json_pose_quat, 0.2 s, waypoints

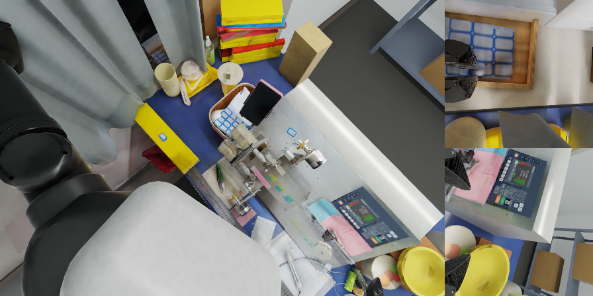R 378 -448 221, 76 30 -58, 39 -92 2, 92. L 331 639 38, 35 0 -94, 1 -100 1, 8. Camera 174 23 857, 15 18 -97, 76 -65 0
{"right": {"position": [0.378, -0.448, 0.221], "rotation": [0.081, -0.870, -0.181, -0.451], "gripper": 0.092}, "left": {"position": [0.331, 0.639, 0.038], "rotation": [0.003, 0.984, 0.004, 0.179], "gripper": 0.008}}

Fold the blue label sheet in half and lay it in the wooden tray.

{"left": {"rotation": [0.002, 0.984, 0.004, 0.180], "gripper": 0.024}}
